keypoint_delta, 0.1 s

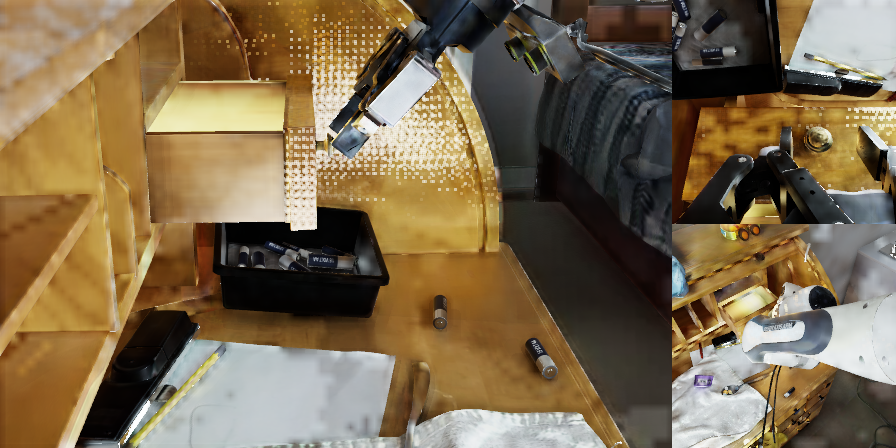R 8 189 688, -63 78 -3, 5 1 -100, 47. Camera 396, 0 37 93, 100 0 0

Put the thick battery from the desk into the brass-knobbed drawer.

R538522507506505498502504507
